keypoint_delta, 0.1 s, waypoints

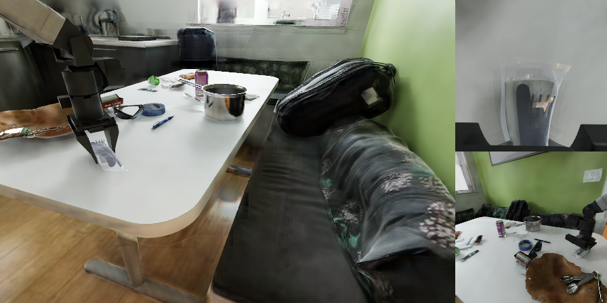R -290 281 463, 0 100 0, 77 0 64, 35. Camera 299, 2 48 87, 100 -4 0

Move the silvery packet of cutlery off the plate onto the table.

R499501498505499503494500494
